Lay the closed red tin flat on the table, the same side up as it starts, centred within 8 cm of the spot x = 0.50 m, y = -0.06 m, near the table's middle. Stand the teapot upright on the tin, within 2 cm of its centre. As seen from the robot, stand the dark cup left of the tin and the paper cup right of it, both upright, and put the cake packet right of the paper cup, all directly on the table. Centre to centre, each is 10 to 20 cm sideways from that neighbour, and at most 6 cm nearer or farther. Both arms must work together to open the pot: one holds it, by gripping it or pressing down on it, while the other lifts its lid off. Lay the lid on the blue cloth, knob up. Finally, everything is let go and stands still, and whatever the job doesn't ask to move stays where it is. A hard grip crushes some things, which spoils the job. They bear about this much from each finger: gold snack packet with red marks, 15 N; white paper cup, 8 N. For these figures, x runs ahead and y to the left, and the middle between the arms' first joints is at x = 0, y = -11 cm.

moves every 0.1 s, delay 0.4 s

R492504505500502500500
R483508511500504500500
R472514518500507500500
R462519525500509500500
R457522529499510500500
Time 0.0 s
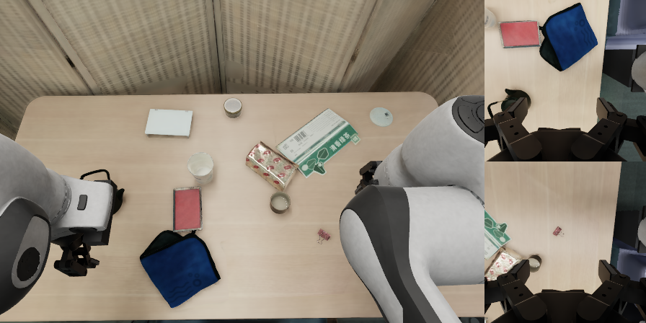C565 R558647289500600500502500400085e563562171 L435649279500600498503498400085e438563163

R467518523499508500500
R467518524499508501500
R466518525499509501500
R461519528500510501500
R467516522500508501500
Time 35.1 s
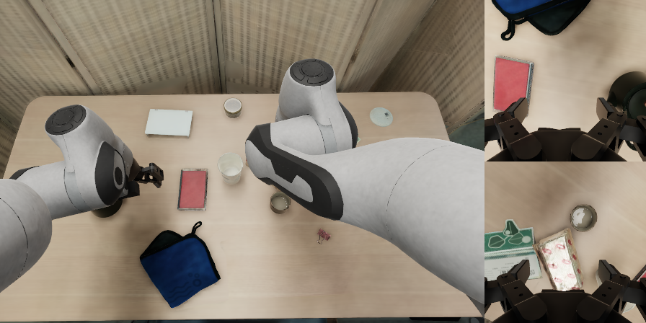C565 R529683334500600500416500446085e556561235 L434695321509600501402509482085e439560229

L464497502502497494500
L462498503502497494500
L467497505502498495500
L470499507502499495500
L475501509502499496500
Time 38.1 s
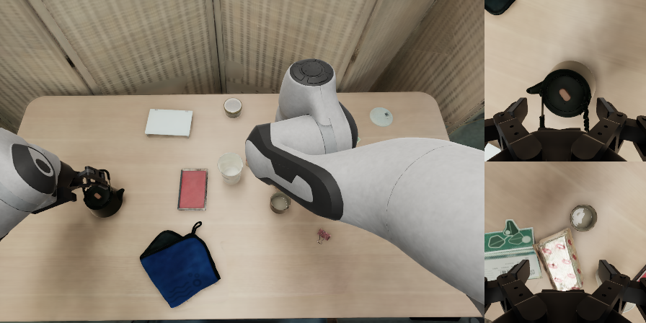C565 R529683334500600500416500446085e556561235 L402698320520598506406521472085e429563234

L501498499
L501498499
L501498499
L501498499
L501498498
L501499498
L501499498
L501500497
L501500497
L501501497
L501501498
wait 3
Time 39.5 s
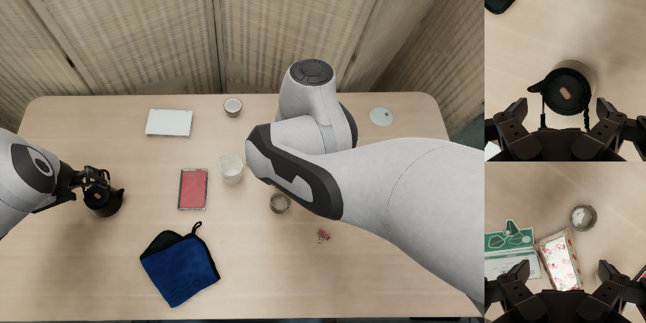C565 R529683334500600500416500446085e556561235 L402698320520598506406521472085e429563234

hold
L500506499
L500513498500498500500
L500520498
L499526500500498501500
L498528502500498501500
L498528503
L497522504e492510517
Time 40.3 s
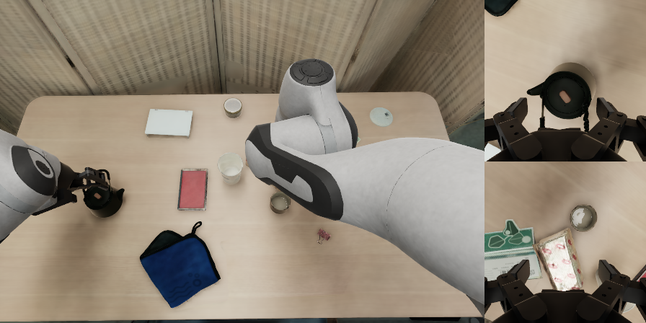C565 R529683334500600500416500446085e556561235 L402699318521598507407522470085e429563234

L497516505e492508513
L496510505
L494507504
L494506504
L495506504
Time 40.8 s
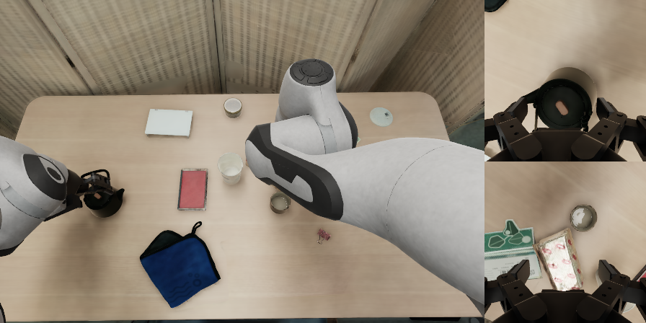C565 R529683334500600500416500446085e556561235 L403706318520598507408521468085e429564237

L499506504
L502505505
L506503506
L507502507
L505501506
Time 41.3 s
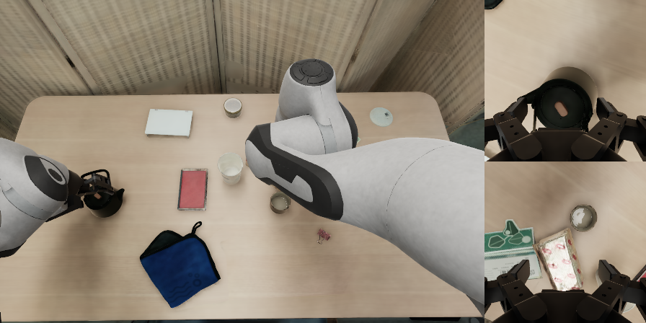C565 R529683334500600500416500446085e556561235 L403707318520598508408522467085e428565238

L503502505498500504500e497502502
L503504504497500508500e499502503
L502505504496499511500
L502506503496499512500
L502507501496498513500
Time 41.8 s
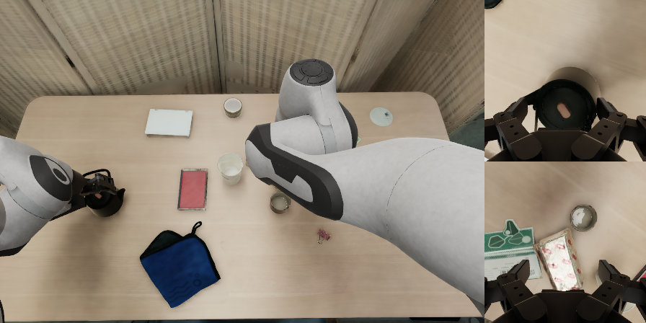C565 R529683334500600500416500446085e556561235 L404707319519598507407521469085e428565239

L502507500496498514500
L502506500497498510500
L502504499498498506500
L501503499499498503500
L500502498499498502500
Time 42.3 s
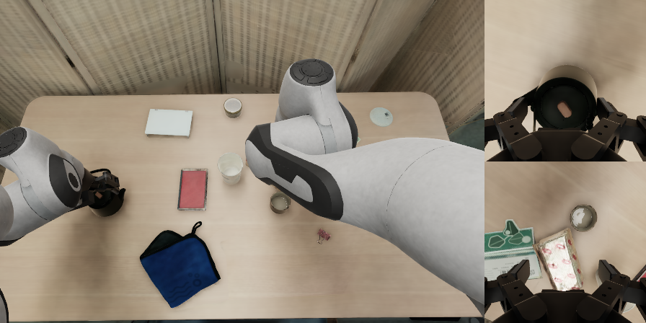C565 R529683334500600500416500446085e556561235 L404709320505600502405506469085e429566240

L500502498
L500501499
hold
hold
hold
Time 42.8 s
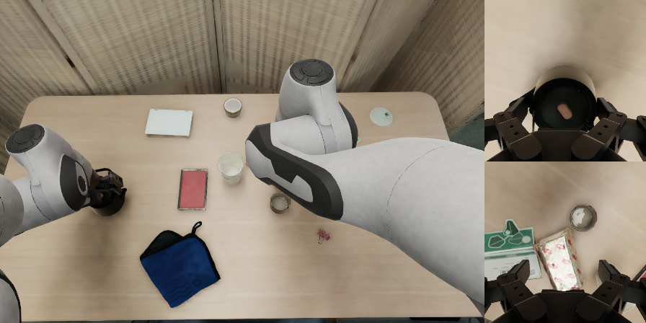C565 R529683334500600500416500446085e556561235 L405710320502600500405502469085e431566241

hold
hold
hold
L500500499500500500473
L500500499500500500473
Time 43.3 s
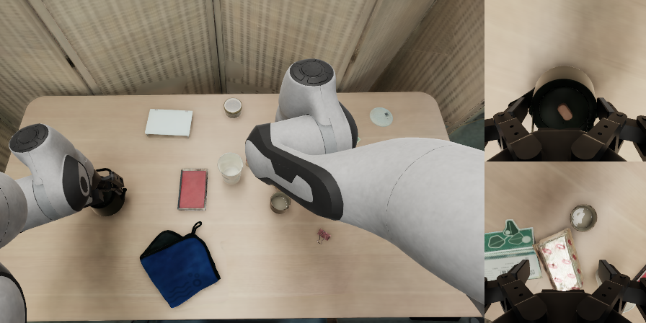C565 R529683334500600500416500446085e556561235 L405710320500600500405500467085e431566241

L500500499500500500477
L501501499500500500479
L501501499500500500479
L501501499500500500479
hold
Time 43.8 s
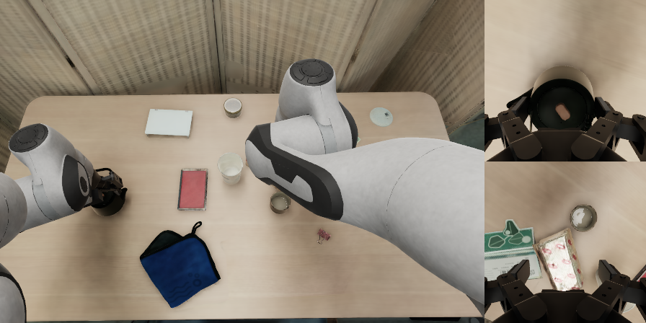C565 R529683334500600500416500446085e556561235 L405710320500600500406500467079e431566241

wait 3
L501492499500497500490
L501483499500494500490
L500472499500487500490
L500462500500481500490
L500452500500476499490
L501447500501474499490
L501445500501473499490
L501445499501473499490
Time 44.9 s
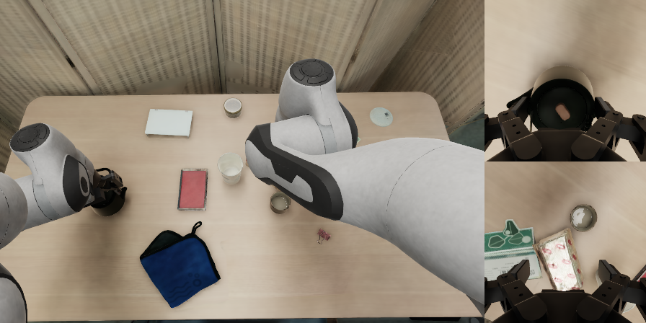C565 R529683334500600500416500446085e556561235 L405708320499600499409499458079e432565239

L503447499500473498490
L505449499500473498490
L512453501500473499490
L519456503500473499490
L526464505500473499490
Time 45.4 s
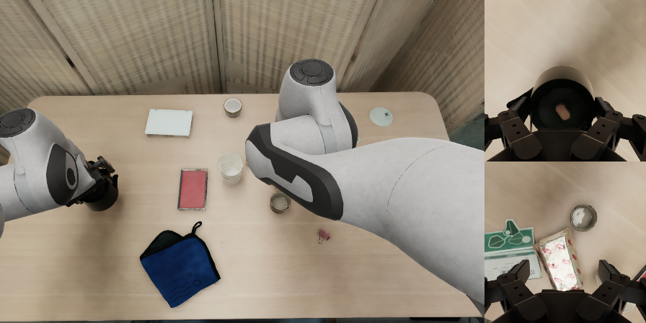C565 R529683334500600500416500446085e556561235 L405694320499600500429499430079e432561231

L531471506500473499490
L534478506500473499490
L534482506500473499490
L534484506500473499490
L534484506500473499490
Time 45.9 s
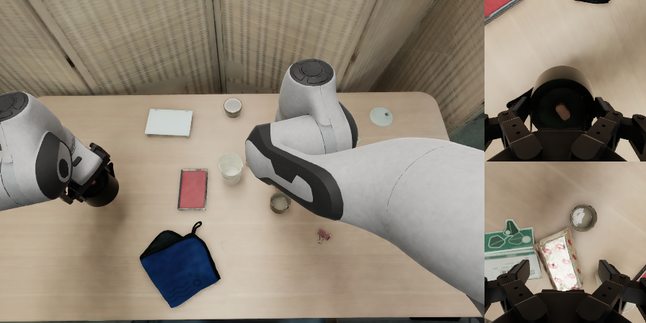C565 R529683334500600500416500446085e556561235 L412685320499600500457499410079e433558224

L534484506500473500490
L534484507500473500490
L533484507500473500490
L533484508500473499490
L532484509500473499490
